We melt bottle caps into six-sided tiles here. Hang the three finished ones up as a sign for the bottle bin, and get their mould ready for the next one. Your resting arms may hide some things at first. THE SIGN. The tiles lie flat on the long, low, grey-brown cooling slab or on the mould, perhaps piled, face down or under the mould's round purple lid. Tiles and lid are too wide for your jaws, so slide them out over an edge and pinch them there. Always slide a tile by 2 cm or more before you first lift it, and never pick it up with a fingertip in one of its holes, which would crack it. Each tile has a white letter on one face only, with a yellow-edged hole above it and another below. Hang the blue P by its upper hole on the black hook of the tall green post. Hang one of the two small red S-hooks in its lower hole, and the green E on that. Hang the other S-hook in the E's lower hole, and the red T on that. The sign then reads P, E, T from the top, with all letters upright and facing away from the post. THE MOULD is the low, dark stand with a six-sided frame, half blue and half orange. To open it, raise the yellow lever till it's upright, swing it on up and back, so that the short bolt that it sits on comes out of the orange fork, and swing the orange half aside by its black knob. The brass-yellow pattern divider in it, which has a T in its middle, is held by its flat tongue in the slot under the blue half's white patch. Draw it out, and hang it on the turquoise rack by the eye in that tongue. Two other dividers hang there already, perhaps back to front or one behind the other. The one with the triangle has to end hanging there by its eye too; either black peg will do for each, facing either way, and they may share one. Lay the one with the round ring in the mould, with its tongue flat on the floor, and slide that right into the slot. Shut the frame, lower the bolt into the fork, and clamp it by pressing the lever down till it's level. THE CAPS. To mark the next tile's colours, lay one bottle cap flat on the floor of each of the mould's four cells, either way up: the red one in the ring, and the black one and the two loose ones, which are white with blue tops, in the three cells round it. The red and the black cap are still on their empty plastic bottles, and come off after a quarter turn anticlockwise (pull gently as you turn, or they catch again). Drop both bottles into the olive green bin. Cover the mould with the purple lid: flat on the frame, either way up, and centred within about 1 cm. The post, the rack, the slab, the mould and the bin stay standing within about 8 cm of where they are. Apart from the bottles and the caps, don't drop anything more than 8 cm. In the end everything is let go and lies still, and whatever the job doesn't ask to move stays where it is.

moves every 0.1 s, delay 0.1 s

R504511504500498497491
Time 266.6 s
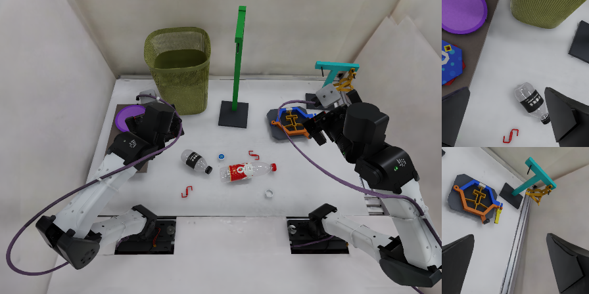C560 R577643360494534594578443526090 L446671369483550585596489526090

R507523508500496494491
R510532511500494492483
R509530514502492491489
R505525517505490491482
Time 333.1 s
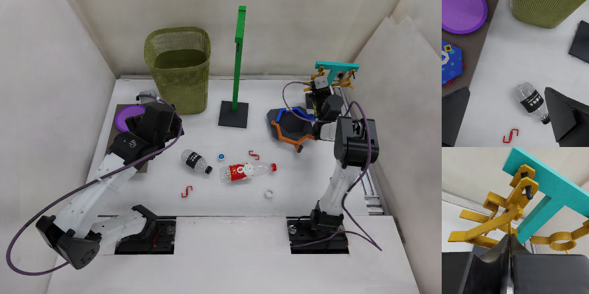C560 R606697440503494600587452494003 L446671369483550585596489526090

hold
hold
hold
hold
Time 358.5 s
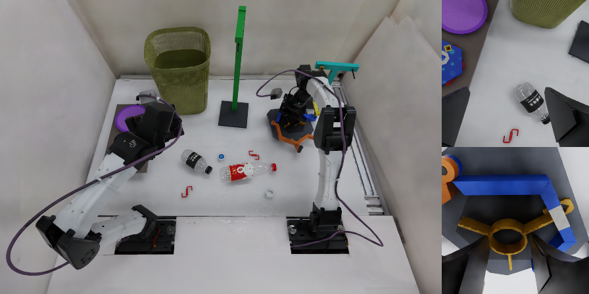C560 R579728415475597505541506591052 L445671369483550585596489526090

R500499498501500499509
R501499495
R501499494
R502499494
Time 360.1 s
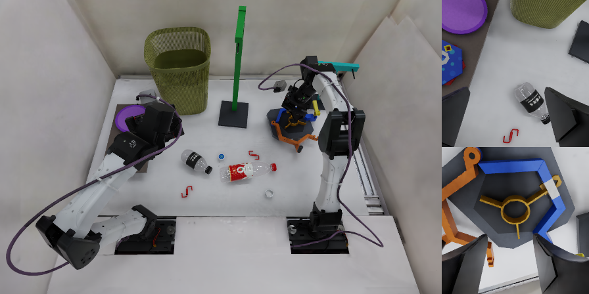C560 R579713411476596512544500590056 L445671369483550585596489526090

R498501472497509505494
R498503470497510506500
R498504468497511506494
R497504468498512507500
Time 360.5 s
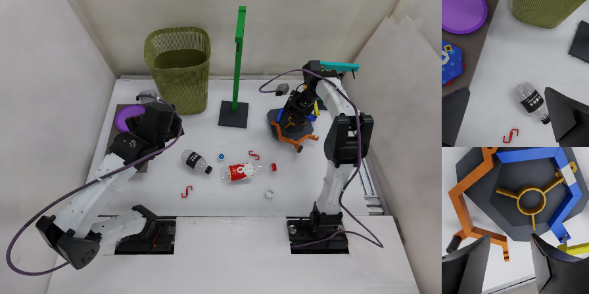C560 R579711402475596516551499586049 L445671369483550585596489526090

R497504469498512507493
R498506469498512508495
R499508469498512508492
R500510468498513508495
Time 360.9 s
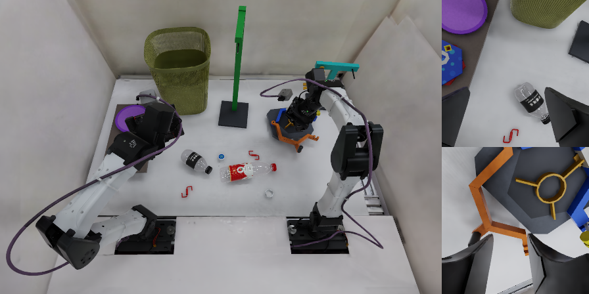C560 R578711393474594522558498581041 L445671369483550585596489526090

R501511468497513508495
R501510472497513508500
R500510476497511508500
R499510483496508507500
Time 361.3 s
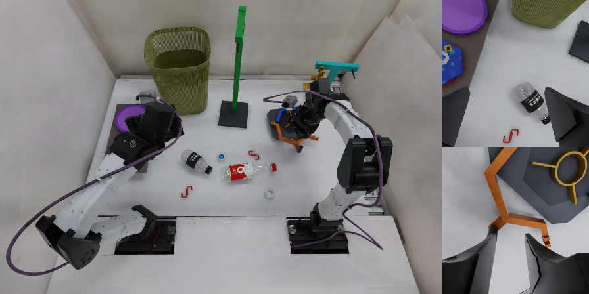C560 R578712385472592527566498575037 L445671369483550585596489526090

R499510485496507506500
R499510486495506506500
R500511483495506505500
R500510483495506505500
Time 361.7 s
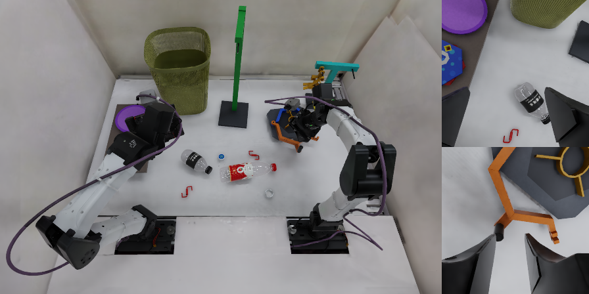C560 R578712382472591530569498572037 L445671369483550585596489526090

R500509483495506505500
R500509484495506505500
R500510485494506505500
R500510487494505505500
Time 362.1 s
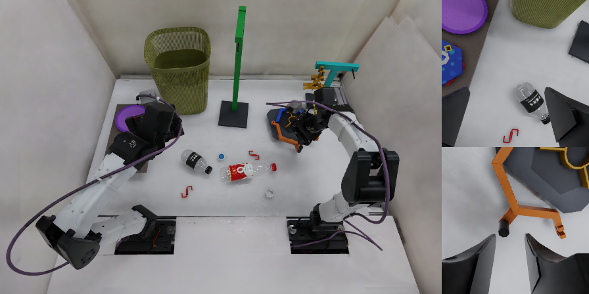C560 R579712380472590533572497569037 L445671369483550585596489526090

R499510490493503505500
R499510491493502504500
R499510491493502504500
R499510491493502504500
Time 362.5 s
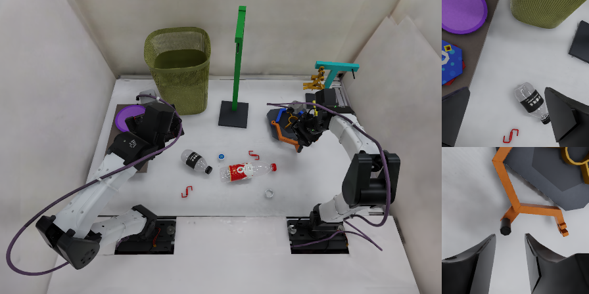C560 R579712379472590533573498568037 L445671369483550585596489526090

R499510491493502504500
R499510491493502503500
R498509492494501503500
R498509492494500502500
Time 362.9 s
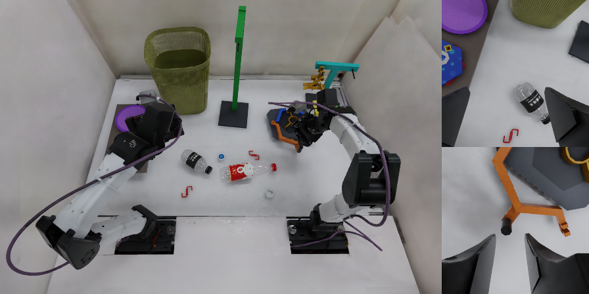C560 R578713379470590532574501567037 L445671369483550585596489526090

R499507494495500501500
R500504496
hold
hold
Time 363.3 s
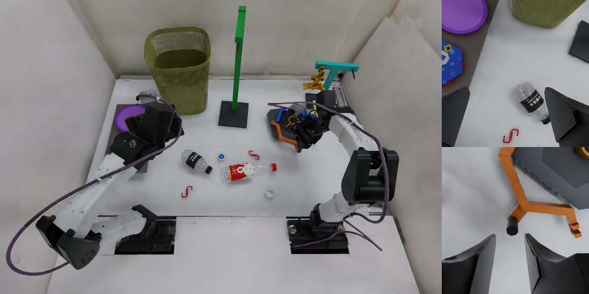C560 R578715377469591528574505567037 L445671369483550585596489526090

R501498501
R501498502
R501498502
R501498502
R500498502
R501498502
R501498502
R500498502
R501509502
R501519503
R502529503501499499500
R502536503
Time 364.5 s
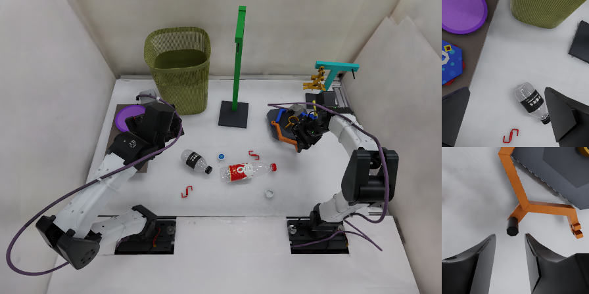C560 R578718376469591527574506567037 L445671369483550585596489526090

R502527505
R502515507503498499500
R502505508504498499500
R501503506504498499500
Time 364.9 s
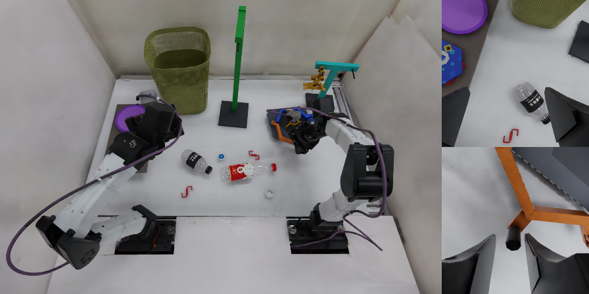C560 R578724376469591526574506567037 L445671369483550585596489526090

R501503504
R501504503
R500503501501499500463
R500503500500499500463
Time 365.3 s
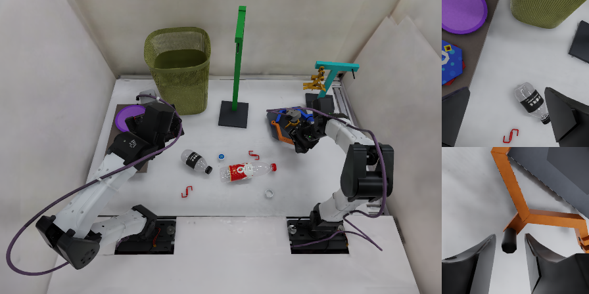C560 R579724377469591528573504568024 L445671369483550585596489526090

R500502500500500500476
R500501500500500500484
R500501500500500500484
R500501500500500500484
R504501502500497500490
R508501505500494500490
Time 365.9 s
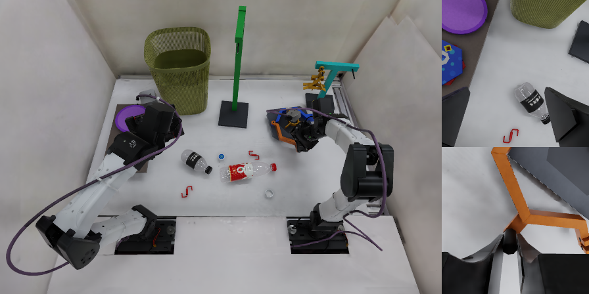C560 R579724377469591528573504568016 L445671369483550585596489526090

R513501509500488500490
R517501513499485499490
R519501516499481499490
R520501518499480499490
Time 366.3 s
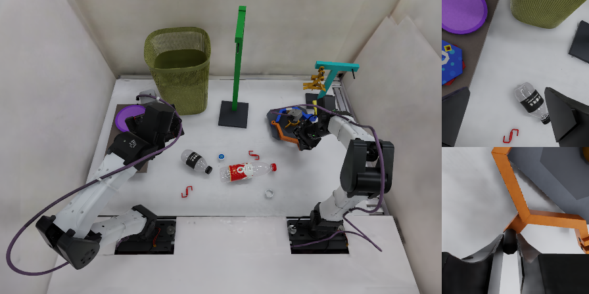C560 R582724380465590525565504576017 L445671369483550585596489526090

R519501520499479499490
R518501521499479499490
R512501515499485499490
R510501514499487499490
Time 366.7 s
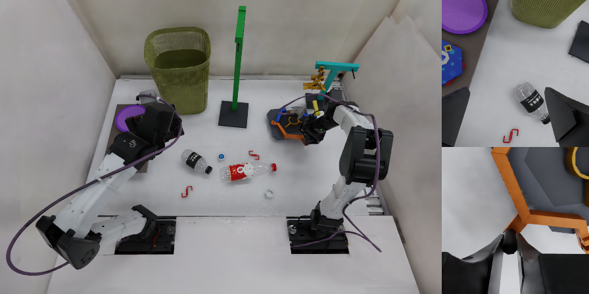C560 R588725386461590517548504588017 L445671369483550585596489526090

R508501512499488499490
R509501513499488499490
R507501512499489499490
R506501510499490499490
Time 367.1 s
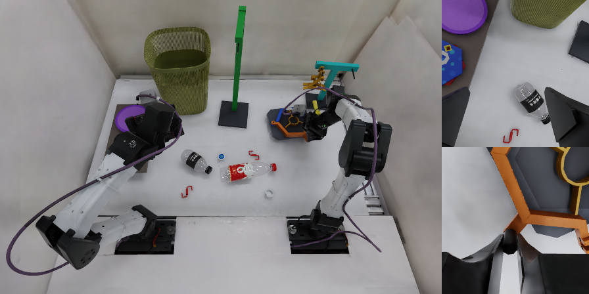C560 R591725390459590512537504593017 L445671369483550585596489526090

R506501510499491499490
R504501507499493499490
R504501507499493500490
R504501507499493500490
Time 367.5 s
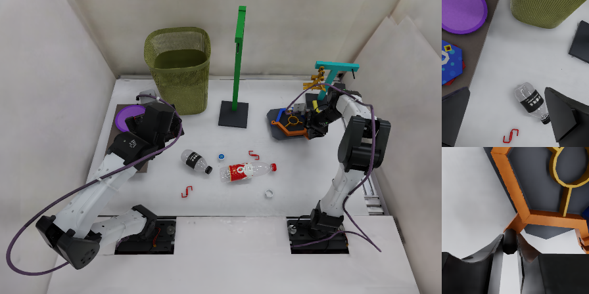C560 R592725393458590510530504595017 L445671369483550585596489526090

R503501507499494500490
R502501504499496500490
R502501504
R502501504
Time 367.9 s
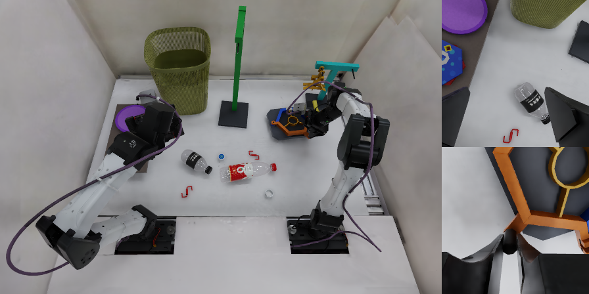C560 R593725393458590507526505596017 L445671369483550585596489526090

R502501504
R502501504
R502501504
R502501504
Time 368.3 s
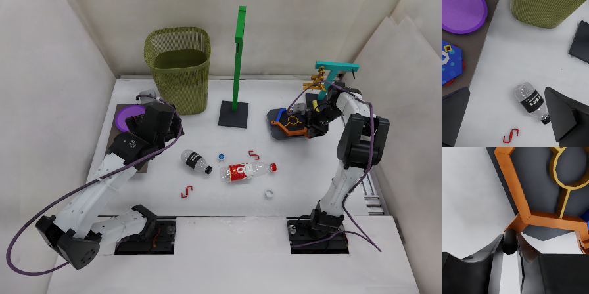C560 R593725393458590506525506597017 L445671369483550585596489526090

R502501504
R502501504
R502501504
R502501504
R502501504
R502501504
R502501504501500499520
R502501504501500499520
R502501504501500499519
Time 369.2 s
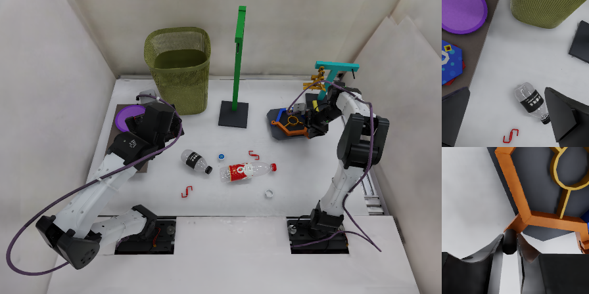C560 R593726395458590506524505597034 L445671369483550585596489526090

R501496500
R499491498
R499491497
R499492496
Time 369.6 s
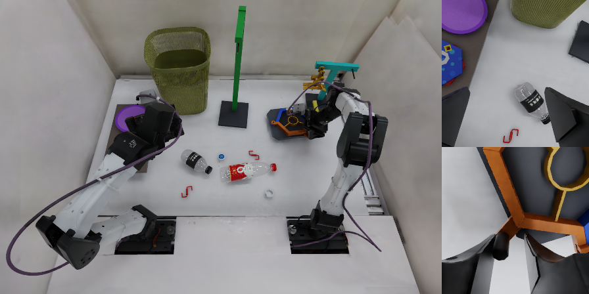C560 R593727395458590506524504597036 L445671369483550585596489526090

R499484496
R499477496
R499468497
R498464497
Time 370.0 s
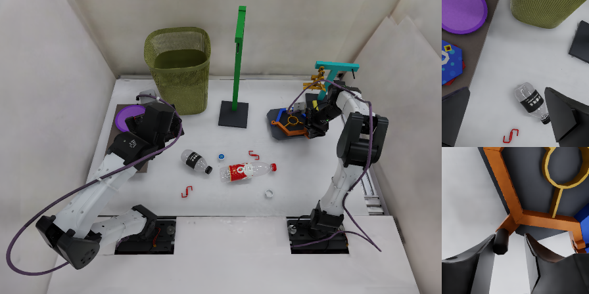C560 R594723396458591506524505597036 L445671369483550585596489526090

R498466496
R498469495
R495474507501502500493
R492479518502504499493
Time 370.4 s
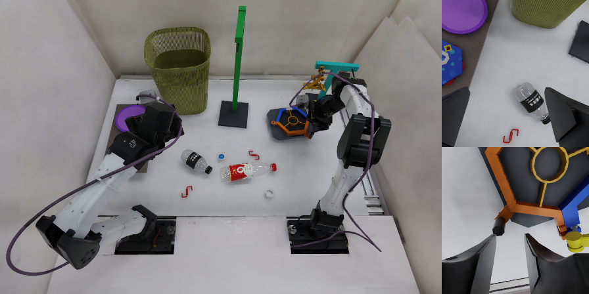C560 R594714398459591509524502597035 L445671369483550585596489526090

R490484530503506498488
R489493537503508498492
R489505539501509499485
R493512541501510499490
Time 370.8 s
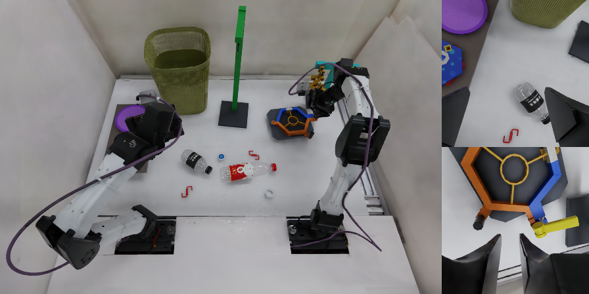C560 R593706409462591519530493595020 L445671369483550585596489526090

R497511534502509499493
R503514537505510498492
R507517539507511498492
R509519545509512498495
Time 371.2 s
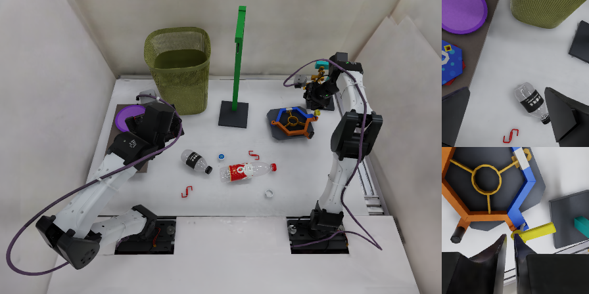C560 R594707418466591525537488592002 L445671369483550585596489526090

R508518540508510499500
R508517537508509499496
R507514534508508499500
R508512533508508499500
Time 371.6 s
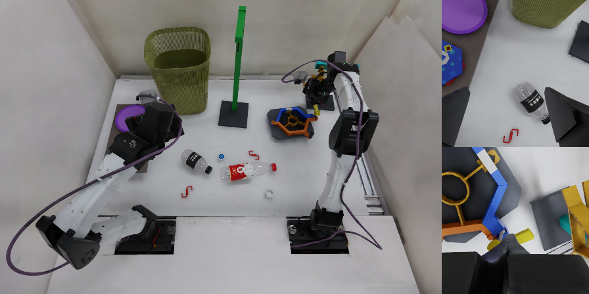C560 R597711427470589534544482588000 L445671369483550585596489526090

R507512530507507499500
R506512526506506499500
R505512522505505499500
R504513520504505499500
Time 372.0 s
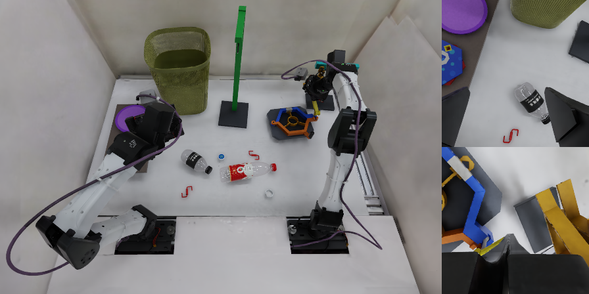C560 R599711433473587540548476584000 L445671369483550585596489526090

R505514519504505499500
R504514518504504500500
R504511518504504500500
R503510516503503500500
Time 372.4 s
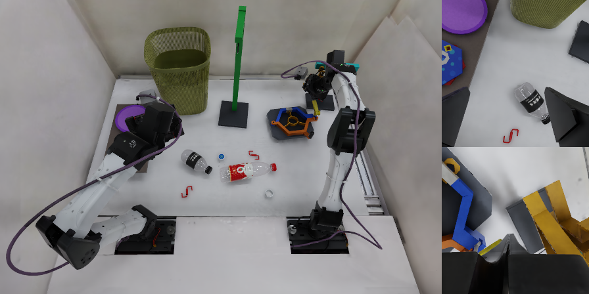C560 R600713436475586543550473582000 L445671369483550585596489526090

R501511513502503500500
R500510510
R500509508
R500509508
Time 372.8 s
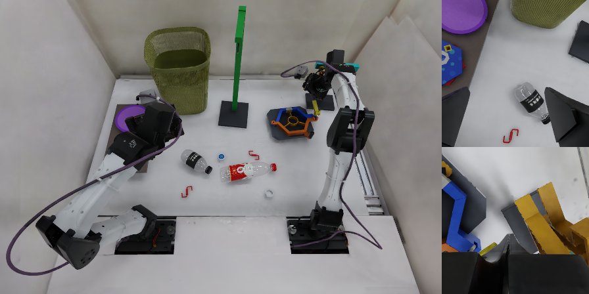C560 R600713437475586544551473582000 L445671369483550585596489526090

R500509507
R499509506
R500508504
R500506502
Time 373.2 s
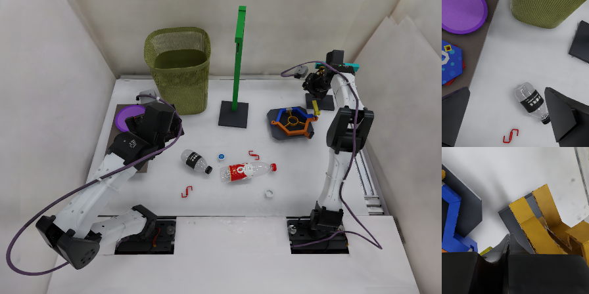C560 R601715439476586546552472580000 L445671369483550585596489526090

R500503500
hold
R499501498
R499501498
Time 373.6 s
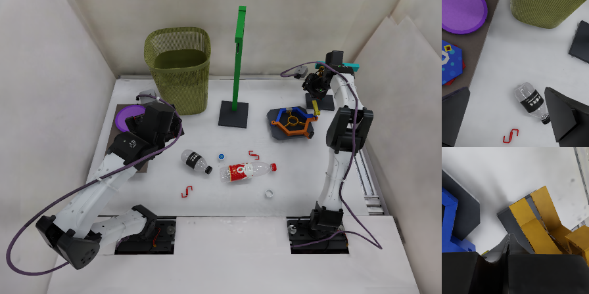C560 R601715439476585546553472580000 L445671369483550585596489526090

R499501498
R499501498
R499501498
R499501498
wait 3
R500497500
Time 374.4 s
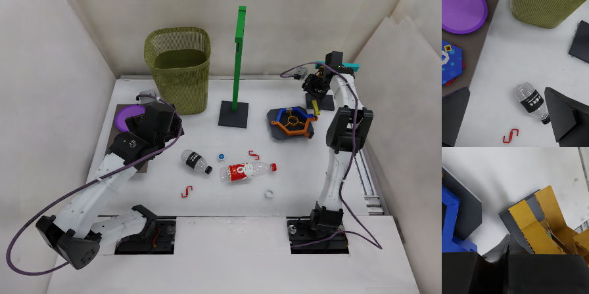C560 R601716439476586545553472580000 L445671369483550585596489526090

R500498500
R499506501
R499515501
R499522502
R498525502
R498521496
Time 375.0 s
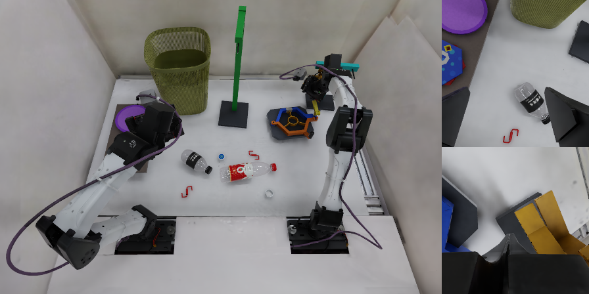C560 R601720441477584549552468579000 L445671369483550585596489526090

R496517492496500502500
R494514488494499503500
R493513486493499503500
R494505476493499503500
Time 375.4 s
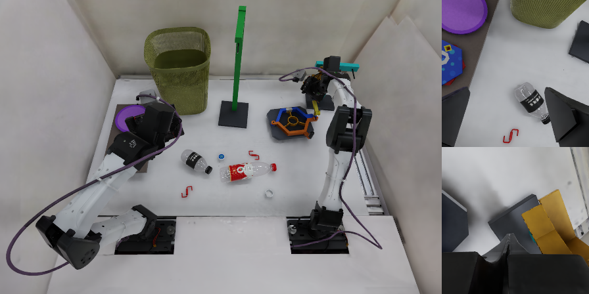C560 R602721443479583551552465578000 L445671369483550585596489526090

R496498467493499503500
R496494461493499503500
R496493458492499504500
R496493460492499504500
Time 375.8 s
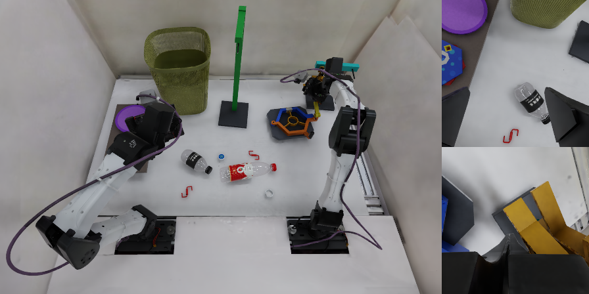C560 R603718437480583551552465578000 L445671369483550585596489526090

R495492461493499504500
R498488467497499503500
R501478473
R502473478505498501500
